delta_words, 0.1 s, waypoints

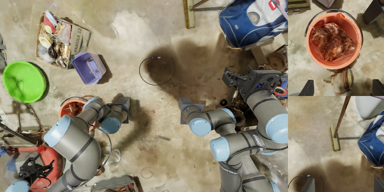R 352 670 -54, -2 87 50, 100 1 2, 87. L -641 790 -610, 9 98 17, 90 0 -44, 88. Camera 1442, -5 97 -26, 100 5 0

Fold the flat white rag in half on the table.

L right 34 down 12 near 70 tipaway 2 cw 3 tipright 1
